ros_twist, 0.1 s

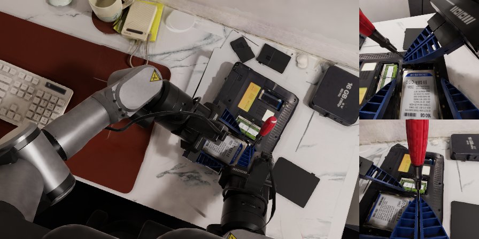R 309 -81 60, 79 8 -60, 4 -100 -8, 3. L 303 -27 49, -13 -81 -57, -99 17 -1, 83. Camera 156 35 1075, 16 6 -98, 35 -94 0

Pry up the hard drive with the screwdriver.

right_twist: {linear: {x: 0.009, y: -0.001, z: -0.014}, angular: {x: 0.16, y: 0.01, z: -0.16}}
right_gripper: {position: 0.000}
left_twist: {linear: {x: 0.000, y: 0.000, z: 0.000}, angular: {x: 0.00, y: 0.00, z: 0.00}}
left_gripper: {position: 0.082}
